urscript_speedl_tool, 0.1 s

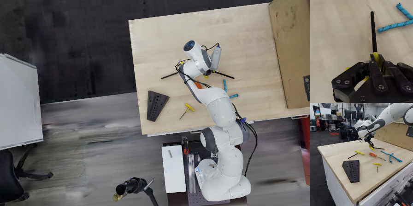R 384 1217 303, 60 78 -20, -27 -3 -96, 14. Camera 1271, 0 100 7, 100 0 0

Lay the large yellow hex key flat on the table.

speedl(in_tool([-0.031, -0.007, 0.041, 0.14, 0.16, -0.16]), a=5)
rq_move(254)
